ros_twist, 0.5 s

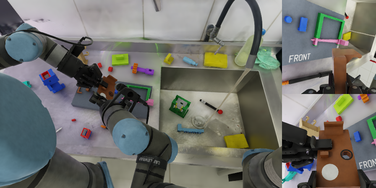R 361 198 427, 62 45 -64, -16 -72 -67, 66. L 422 214 423, -16 -73 -66, 18 -68 71, 17. Camera 73 10 1020, 47 8 -88, 9 -100 -4

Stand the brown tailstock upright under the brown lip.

right_twist: {linear: {x: 0.000, y: 0.000, z: 0.000}, angular: {x: 0.00, y: 0.00, z: 0.00}}
right_gripper: {position: 0.026}
left_twist: {linear: {x: 0.000, y: 0.000, z: 0.000}, angular: {x: 0.00, y: 0.00, z: 0.00}}
left_gripper: {position: 0.031}
